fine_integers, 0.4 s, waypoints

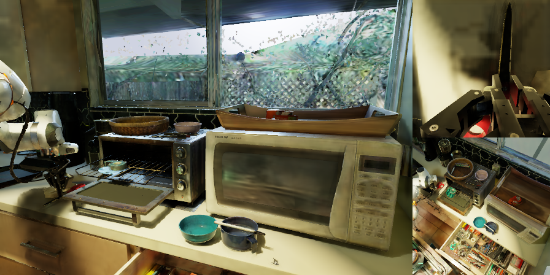R 593 391 23, 8 2 -100, -17 98 1, 17. Camera 25 -605 436, 86 48 -19, 48 -88 -1
59334,39077,2343,-2667,30517,267,1738

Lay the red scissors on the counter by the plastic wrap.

59595,39143,2198,-2460,30479,149,0
